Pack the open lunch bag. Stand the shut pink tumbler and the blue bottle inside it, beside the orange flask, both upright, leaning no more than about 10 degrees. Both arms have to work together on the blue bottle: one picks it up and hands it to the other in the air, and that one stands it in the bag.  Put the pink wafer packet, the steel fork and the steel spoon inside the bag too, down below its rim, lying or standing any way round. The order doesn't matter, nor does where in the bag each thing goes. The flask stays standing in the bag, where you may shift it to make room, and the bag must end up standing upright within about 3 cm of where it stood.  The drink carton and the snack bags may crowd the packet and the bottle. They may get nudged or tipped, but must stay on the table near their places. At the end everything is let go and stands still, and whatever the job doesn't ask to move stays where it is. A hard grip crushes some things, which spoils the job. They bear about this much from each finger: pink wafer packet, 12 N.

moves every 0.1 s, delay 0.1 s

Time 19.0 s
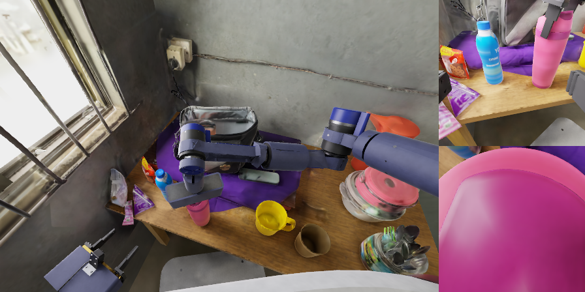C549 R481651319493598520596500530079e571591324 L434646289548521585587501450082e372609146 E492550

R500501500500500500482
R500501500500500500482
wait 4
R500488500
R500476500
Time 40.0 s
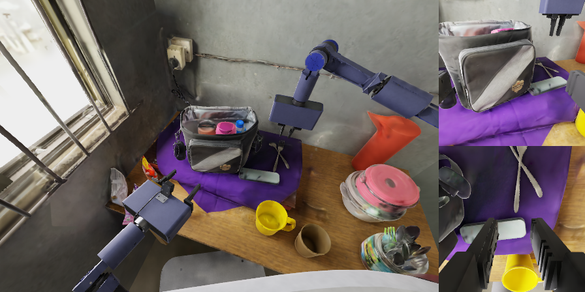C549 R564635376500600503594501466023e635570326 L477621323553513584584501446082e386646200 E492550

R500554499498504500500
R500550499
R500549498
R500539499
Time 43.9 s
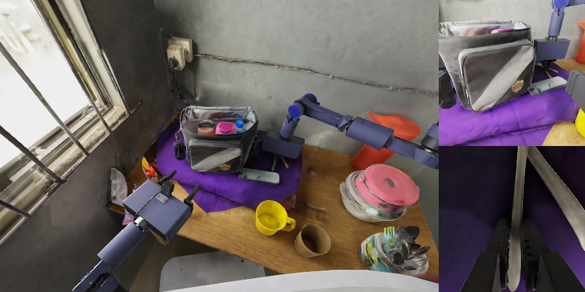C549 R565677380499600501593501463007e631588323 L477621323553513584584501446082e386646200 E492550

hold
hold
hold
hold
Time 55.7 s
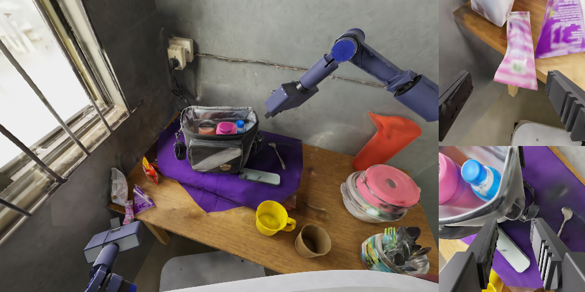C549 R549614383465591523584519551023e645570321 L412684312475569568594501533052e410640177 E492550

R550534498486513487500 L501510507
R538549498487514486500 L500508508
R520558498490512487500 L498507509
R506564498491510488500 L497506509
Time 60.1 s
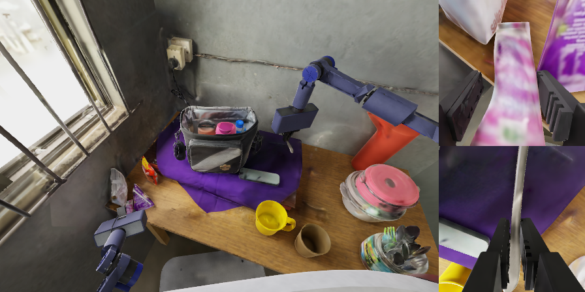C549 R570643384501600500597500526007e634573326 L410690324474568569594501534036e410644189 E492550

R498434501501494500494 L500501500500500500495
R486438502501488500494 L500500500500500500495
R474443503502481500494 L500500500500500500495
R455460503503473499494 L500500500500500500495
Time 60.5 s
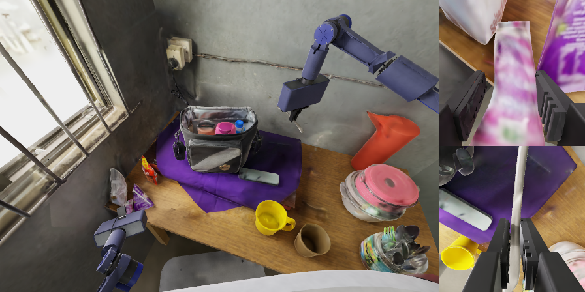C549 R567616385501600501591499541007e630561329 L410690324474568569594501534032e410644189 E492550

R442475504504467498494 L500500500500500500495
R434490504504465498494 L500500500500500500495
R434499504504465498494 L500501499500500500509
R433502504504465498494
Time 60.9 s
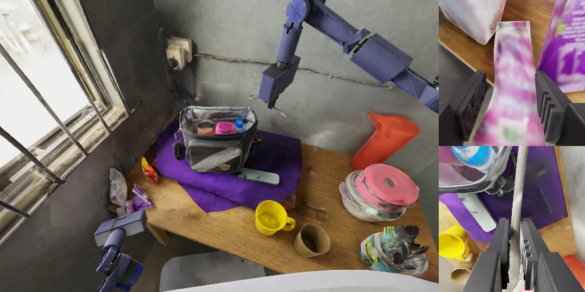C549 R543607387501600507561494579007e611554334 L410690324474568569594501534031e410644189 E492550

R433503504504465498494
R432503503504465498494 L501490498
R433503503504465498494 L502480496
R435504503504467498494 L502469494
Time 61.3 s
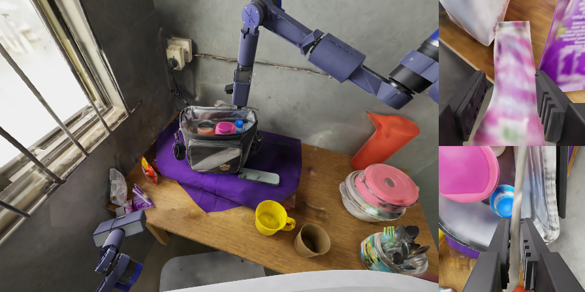C549 R515608390499599512511488599007e588552334 L410688324474568569594501535031e411644188 E492550

R438504503504468498494 L502462494
R457517501503478499494 L501453498
R474529499501489499494 L500446503
R490537500500495499494 L504442509500502499500
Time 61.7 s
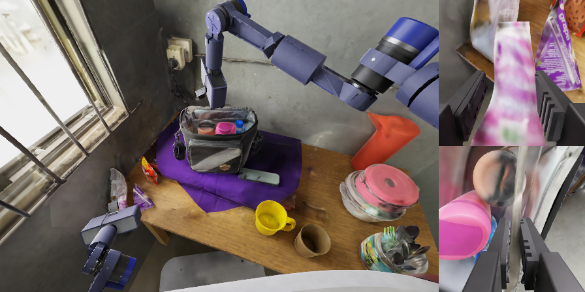C549 R493612392495598517472482594007e568550330 L410671321474568568594502535031e415644190 E492550

R497540499 L509441513499505499500
R500533499 L518444519498511499500
R500524499 L526448523498515499500
R500517500 L530453525498517498500
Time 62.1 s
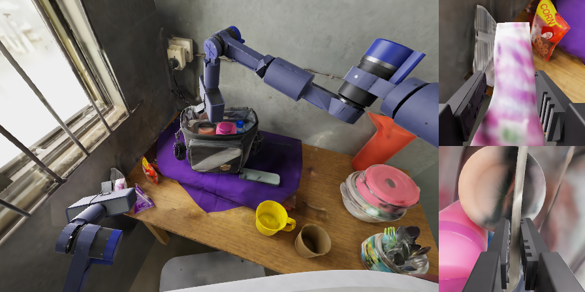C549 R492627392495599516470483594007e566557329 L416647327483571568597502523031e421646207 E492550

R500514500 L530458525498517498500
R501508500500500500514 L522468519499512499500
R500503500500500500512 L516478513499508499500
R500500500500500500506 L508490506500504500500
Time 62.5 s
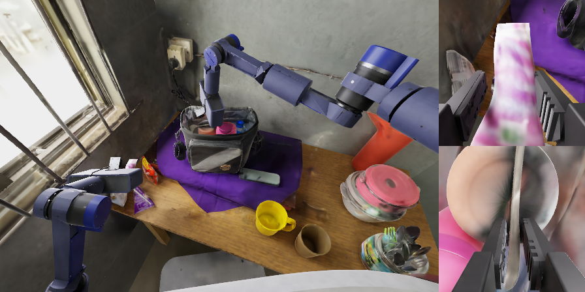C549 R492631392495598517470483594015e566560329 L427632336498573568600501501031e425646229 E492550

L502496502e496500505
hold
hold
hold
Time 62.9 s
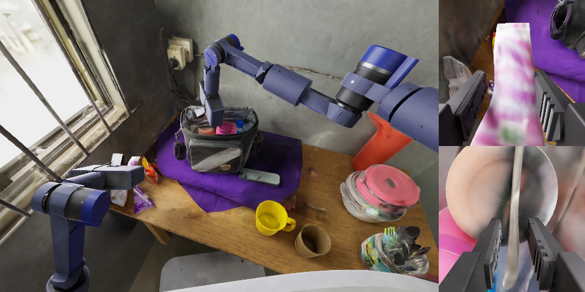C549 R492631392495598517470483594018e566560329 L428630337500573568600501499031e425645233 E492550

hold
R500491500
R500482500
R501466500
R501453500
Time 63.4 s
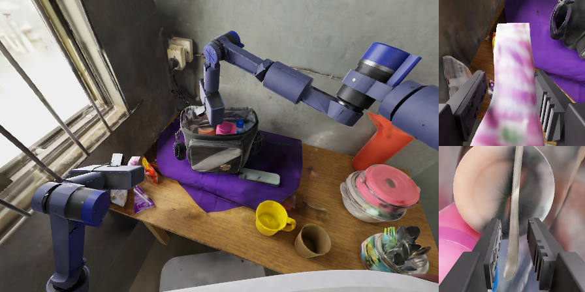C549 R492627392496599516469483594018e567558330 L428630337500573568600501499031e425645233 E492550

R517454498500500500540 L506494506499502500500
R533460495500500500540 L513489512498505500500e499494529
R550476495500500500540 L523479522498508500500e501488545
R557489494500500500534 L530472528497510501500
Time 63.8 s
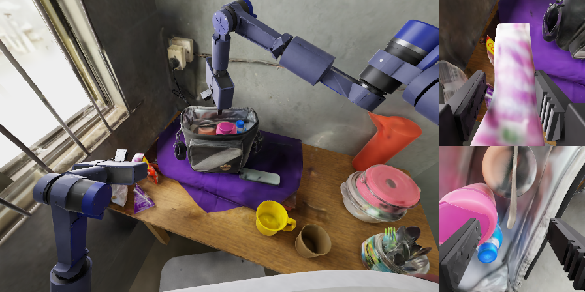C549 R501609390495599516469483594056e578551332 L432627340503575566600501494031e426643240 E492550

R561495494500501500518 L534468531497511501500
R560495493500501500505 L535467531497511500500
R557495493 L536470533498511500500e500471552
R553495493 L537473534498510501500e496471548
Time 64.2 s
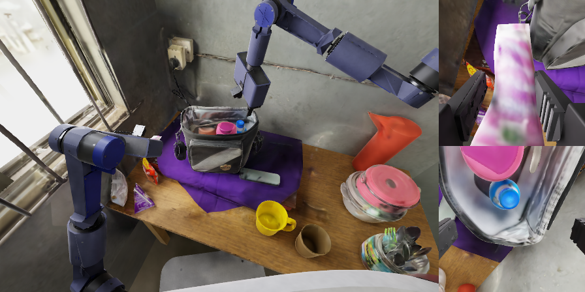C549 R525605386495598517470482594081e603551334 L447616352513578561598501478031e430633262 E492550

R540497495 L537480535498509501500
R528498497 L540486536498509500500
R514499499 L540493537499507500500e499474529
R504500500 L541497537499506500500e495475528
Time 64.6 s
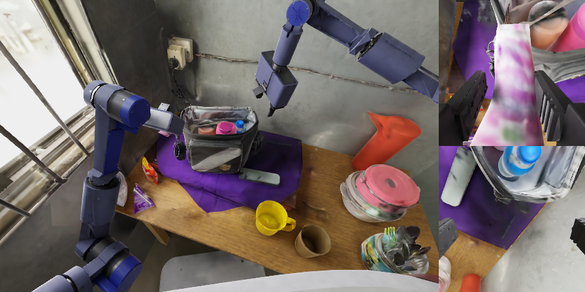C549 R540603384495598517470482594081e618551333 L463609366520580556594501466031e431621278 E492550

L539500537499507501500
L540499537499507500500
L534507530499505500500
L528514524499504500500e495484514
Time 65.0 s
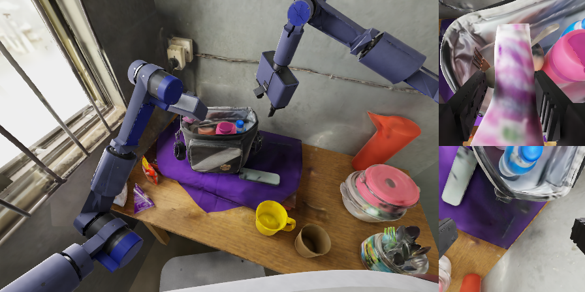C549 R540603384495598517470482594081e618551333 L480610381525581553591500458031e431612287 E492550

L515525513e487499505
L503531505
L499530501
L500524499
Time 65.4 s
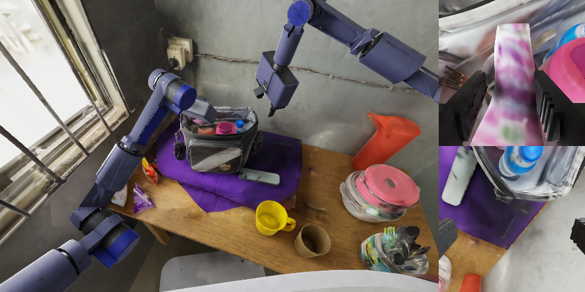C549 R540603384495598517470482594081e618551333 L486619386527581552589500454031e429611288 E492550

L500518499e489507498
L500515500e487505500
L498508501500500501514
L499503500500500500514
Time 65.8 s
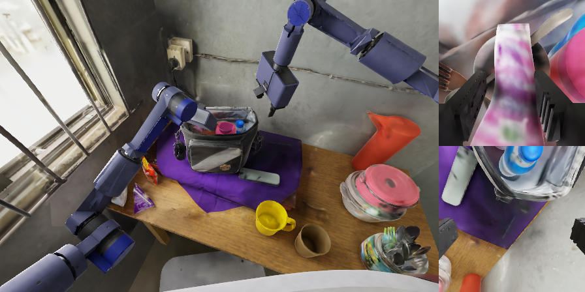C549 R540603384495598517470482594081e618551333 L486627386526582552589500454035e426614287 E492550

L500500500500500500507
hold
hold
hold
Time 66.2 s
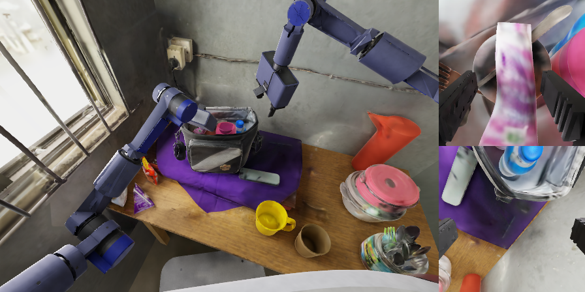C549 R540603384495598517470482594081e618551333 L486627386526582552589500454045e426614287 E492550

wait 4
L500492500
L500484500
L500469499
L500458499
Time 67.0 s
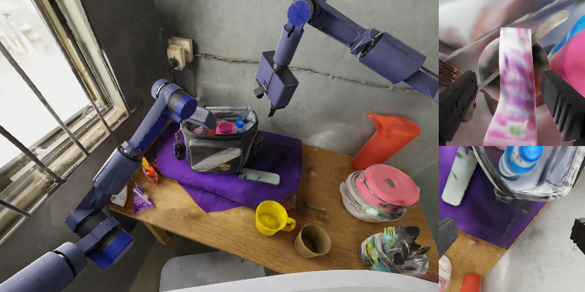C549 R540603384495598517470482594081e618551333 L485623386525582551589501455045e426612289 E492550

L497456492e493481516
L494459485e490486513
L491472485
L493482487
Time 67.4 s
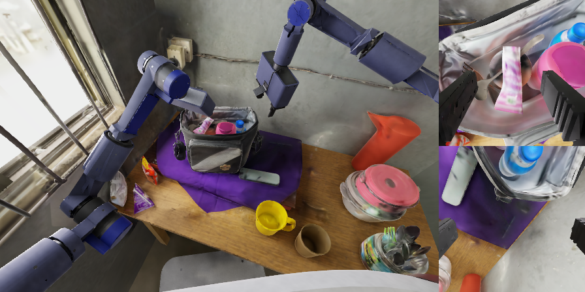C549 R540603384495598517470482594081e618551333 L484608382526582551589500455045e425605294 E492550

L497492493
L499498498
hold
hold
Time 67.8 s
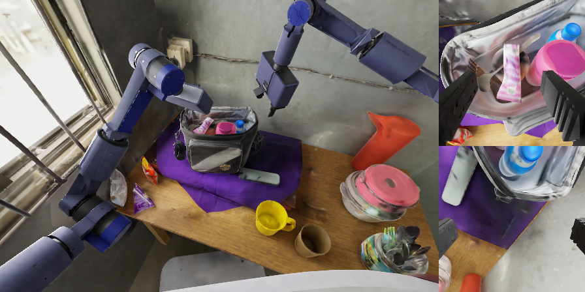C549 R540603384495598517470482594081e618551333 L483603379526582551589501454045e424605294 E492550

hold
hold
hold
hold
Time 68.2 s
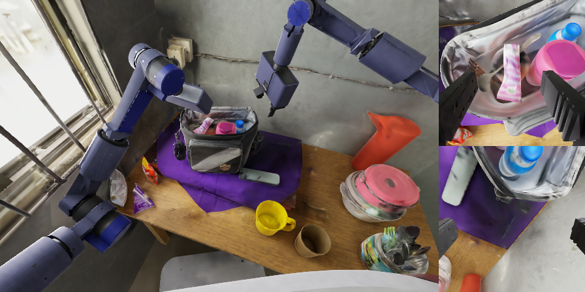C549 R540603384495598517470482594081e618551333 L482603379526582551589501454045e424605294 E492550

hold
hold
hold
hold
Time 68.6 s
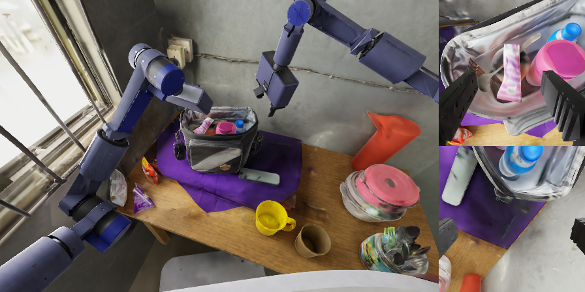C549 R540603384495598517470482594081e618551333 L482603379526582551589501454045e424605294 E492550

hold
hold
hold
hold
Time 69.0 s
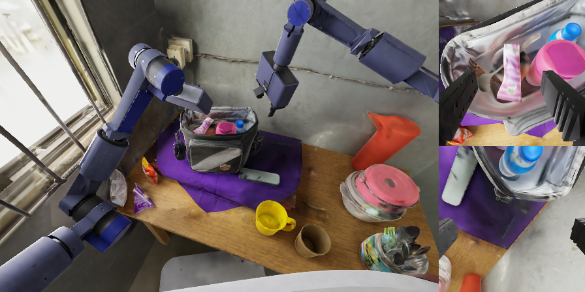C549 R540603384495598517470482594081e618551333 L482603379526582551589501454045e424605294 E492550

done
